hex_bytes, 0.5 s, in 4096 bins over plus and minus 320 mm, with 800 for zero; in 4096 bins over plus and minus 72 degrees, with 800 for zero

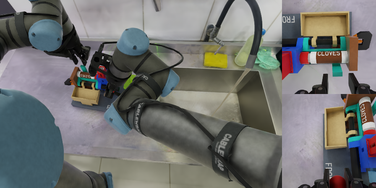R -155 610 354, -42 90 8, 19 0 98, 27. L -280 585 480, 0 100 0, -98 0 19, 35. Camera 1020, -4 88 48, 100 4 0

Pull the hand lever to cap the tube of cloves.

8047FF81C800800800FFD8008008008008008009A9
